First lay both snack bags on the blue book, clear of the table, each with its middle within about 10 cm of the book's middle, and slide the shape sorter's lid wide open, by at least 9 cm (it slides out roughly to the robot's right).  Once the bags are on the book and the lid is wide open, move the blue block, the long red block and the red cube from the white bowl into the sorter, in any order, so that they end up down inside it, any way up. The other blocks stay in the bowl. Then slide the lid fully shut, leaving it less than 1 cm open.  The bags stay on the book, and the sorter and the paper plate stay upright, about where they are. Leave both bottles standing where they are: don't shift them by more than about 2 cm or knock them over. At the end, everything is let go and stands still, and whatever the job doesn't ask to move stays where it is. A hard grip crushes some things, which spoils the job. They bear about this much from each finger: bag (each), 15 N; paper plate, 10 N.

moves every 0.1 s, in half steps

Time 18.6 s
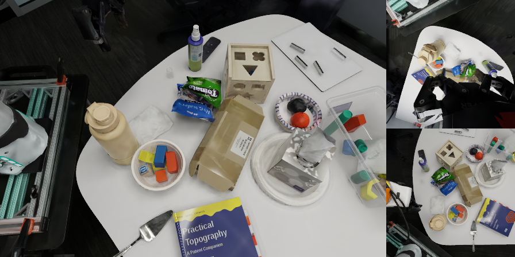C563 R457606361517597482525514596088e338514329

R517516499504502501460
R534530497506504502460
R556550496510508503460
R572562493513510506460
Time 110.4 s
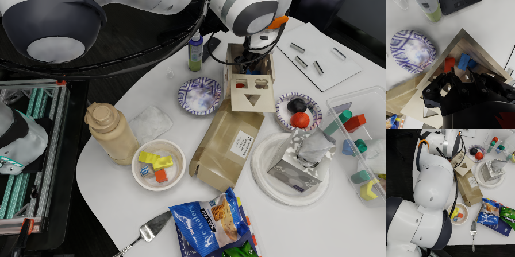C563 R546663388499600502580499560039e449552334

R506502500494502498500
hold
hold
R498500496
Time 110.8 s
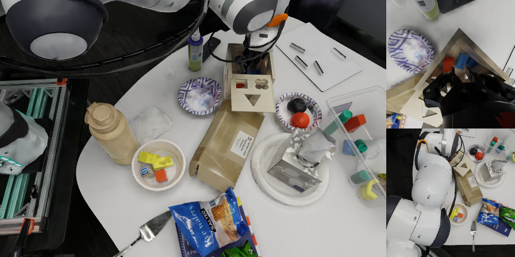C563 R547664388500600500580500560038e449552336

R498498496
R497498497
R496498499
R496500499
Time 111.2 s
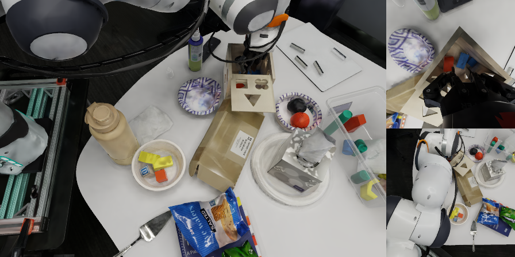C563 R547664388500600500580500559038e449552336

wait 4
R497476500
R499454502
R497418500
R496386502
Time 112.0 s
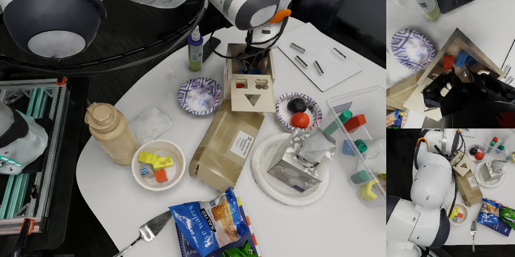C563 R548659388500600499581500559038e448550335

R485362490
R474350481505502504500
R456388457506502505500
R440430435508502507500
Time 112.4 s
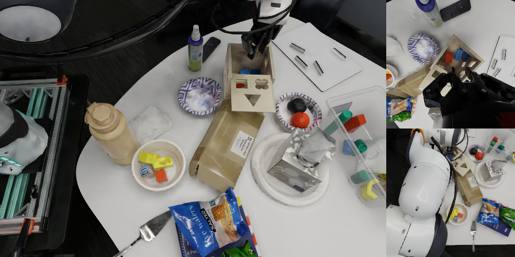C563 R548640385500600500582500557038e443542333

R424468419508502507500
R433490434506502505500
R433500437507502504500
R430502437509502502500
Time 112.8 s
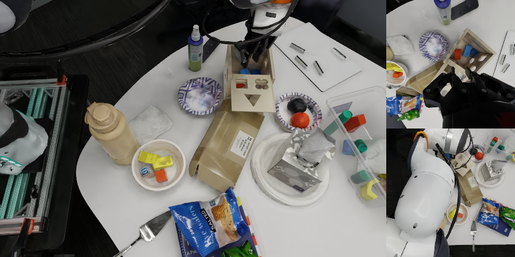C563 R542638375497600502584502554038e439535328

R424504432509502502500
R436500445507502501500
R436500440507502501500
R433502440508502499500
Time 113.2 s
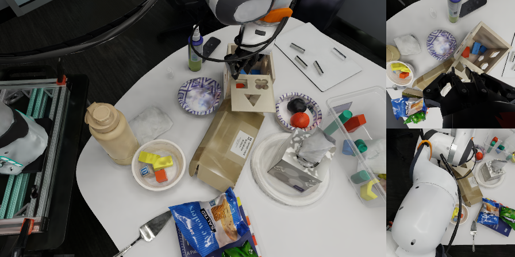C563 R534639365494600504586503551038e433528323

R428504430510504501500
R440502443508502499500
R439502439507504498500
R436504440507504498500
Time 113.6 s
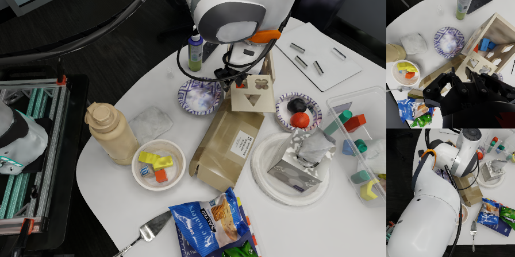C563 R527641355493599507587503549038e428524319

R430506432508504499500
R440502443507502498500
R440502441507504498500
R439504437507504498500
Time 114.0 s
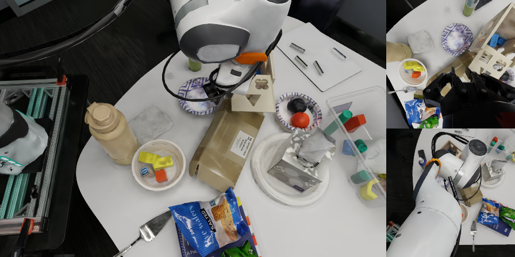C563 R520643346491599510589503546038e423520317

R431506430508506499500
R443504443507504498500
R443504438505504497500
R441504436505504497500
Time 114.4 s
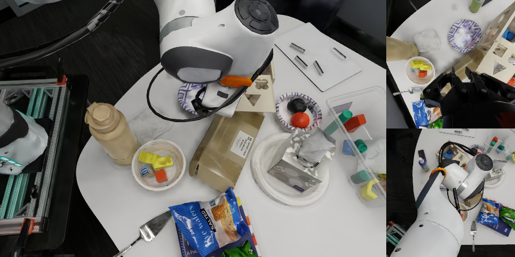C563 R514645338489599513590504544038e419518315

R435506428507506498500
R446504440504504498500
R445504435504506498500
R444506433505506497500
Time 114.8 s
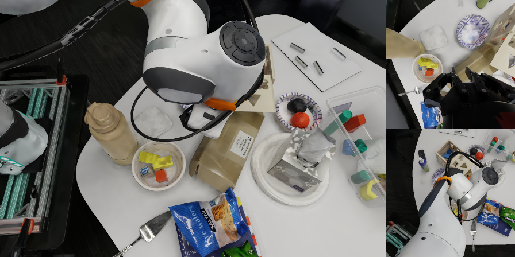C563 R506646328488598517591505541038e415515313

R438508425505506497500
R448506437504506495500
R445508435503506497500
R444510433503506497500
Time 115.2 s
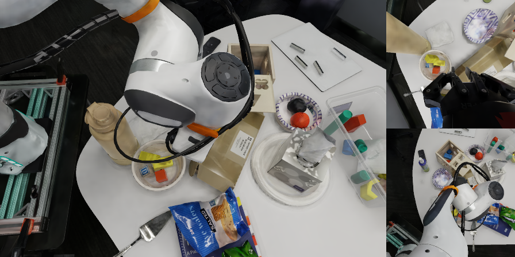C563 R500648319487597519592505538038e412514312

R439512427504506498500
R434516420505508497500
R434522417505508497500
R440522425505508497500
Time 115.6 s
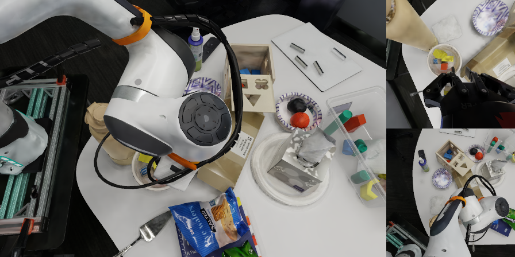C563 R491652307486596523594506534038e409513309

R448526437503506497500
R458526451503504497500
R466526463
R472526471504502495500
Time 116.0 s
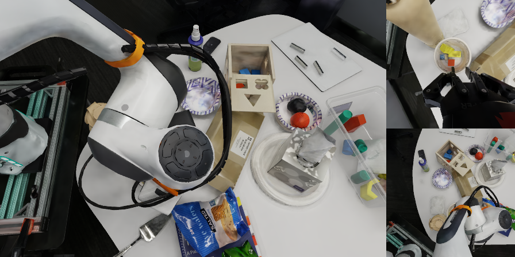C563 R486655299485596524595507532038e409513307

R477526475502504494500
R484520481502502494500
R488522487
R492522491
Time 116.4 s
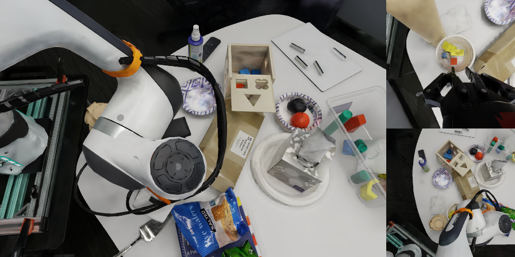C563 R484657297486596525595506531038e409514306

R494524492
R492528491
R494528489
R494526489
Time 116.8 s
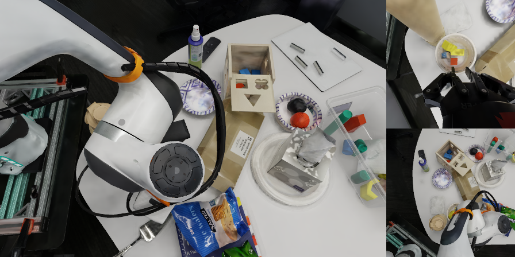C563 R483659297486596525595506531038e410514305

R494518489
R495514490
R495508490
R495506490
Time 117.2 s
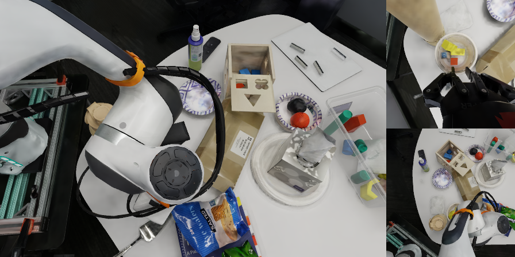C563 R483661297486596525595506531038e411515304

R495506490
R495506490
R494506492
R494504498
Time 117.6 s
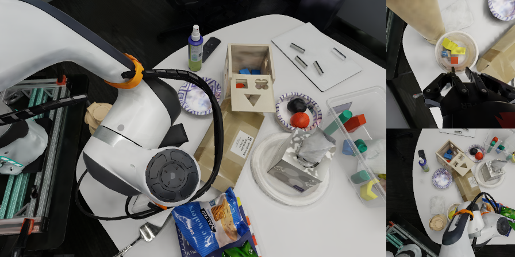C563 R483662296487596525595505531038e411515304

hold
hold
hold
hold
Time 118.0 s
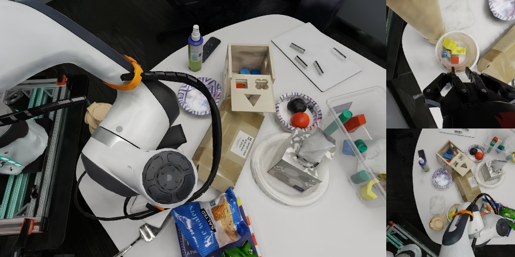C563 R483662296488596525595504531038e411515304

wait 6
R493512508500502500506
R488526516502502501506
R483540523500502503505
R483550525
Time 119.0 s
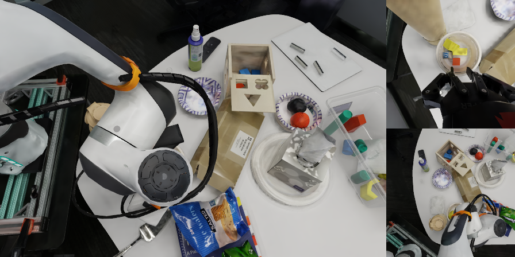C563 R481664297488596525595504531044e411515304

R492544522
R496544520
R498542517
R500536513
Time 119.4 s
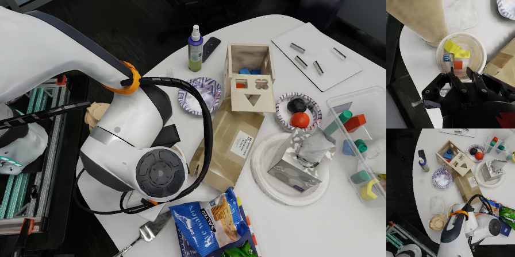C563 R479669299488596525595504531044e413516303

R501534511
R501532511
R501532511
R502528510
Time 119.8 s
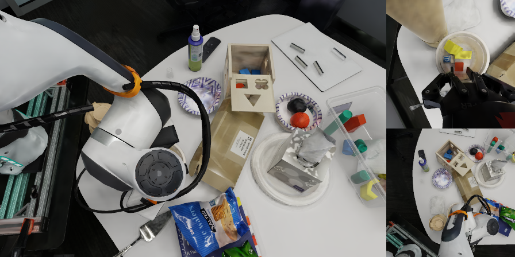C563 R478671300488596526595504531044e414517302

R501530508
R501530508
R501532508
R501528508
